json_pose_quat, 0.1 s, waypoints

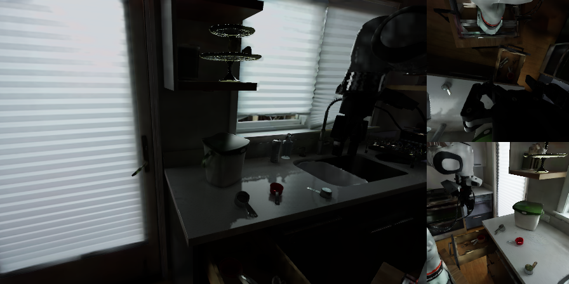R 260 0 344, -3 17 -98, 6 98 17, 88. Camera 54 616 537, 76 -59 -29, -61 -80 2
{"arm": {"position": [0.260, 0.000, 0.344], "rotation": [0.017, -0.027, -0.996, -0.087], "gripper": 0.088}}

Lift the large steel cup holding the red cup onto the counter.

{"arm": {"position": [0.264, 0.004, 0.335], "gripper": 0.048}}
